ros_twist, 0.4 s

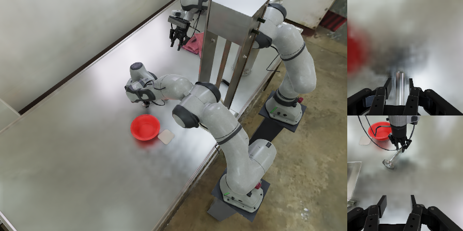R 718 -183 244, 3 57 -82, 100 -5 0, 50. L 718 159 16, -1 0 -100, 87 -50 0, 38. Camera 86 706 1198, 31 -42 -85, -81 -58 -1

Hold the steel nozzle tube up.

right_twist: {linear: {x: 0.000, y: 0.000, z: 0.000}, angular: {x: 0.00, y: 0.00, z: 0.00}}
right_gripper: {position: 0.050}
left_twist: {linear: {x: 0.001, y: -0.001, z: 0.001}, angular: {x: 0.00, y: 0.00, z: 0.00}}
left_gripper: {position: 0.000}
